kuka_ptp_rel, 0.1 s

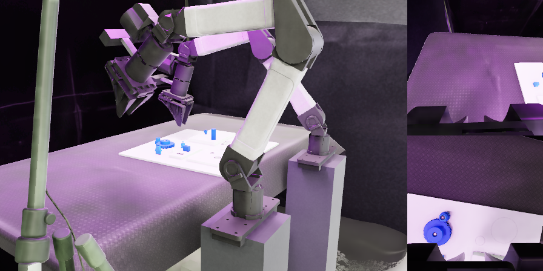R joints 10 127 111 -56 0 1, 455 -169 74, 30 5 -95, 16 -99 0, 34. L joints 5 65 60 -36 4 3, 311 266 199, 75 -1 -67, 0 -100 1, 28. Camera -328 951 382, 51 -82 -25, -85 -53 0

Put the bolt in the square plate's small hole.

R: PTP_REL {A1 -1.51, A2 -0.42, A3 -0.37, A4 -1.86, A5 0.01, A6 -0.19}
R: GRIP(34.9)
L: GRIP(27.3)
